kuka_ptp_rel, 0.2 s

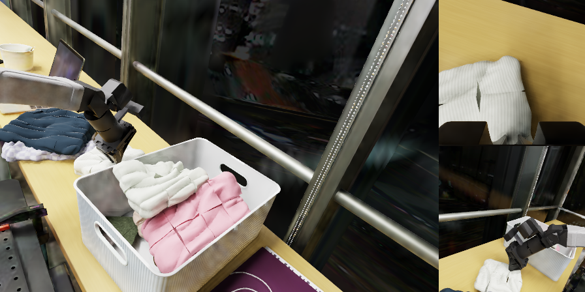R joints 25 155 135 -36 -2 -1, 551 266 54, 50 27 -82, 46 -89 -1, 13. Camera 310 -412 551, 59 64 -48, 79 -57 21

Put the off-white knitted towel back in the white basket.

PTP_REL {A1 0.08, A2 -0.52, A3 -0.81, A4 0.57, A5 0.14, A6 -0.02}
GRIP(0.0)
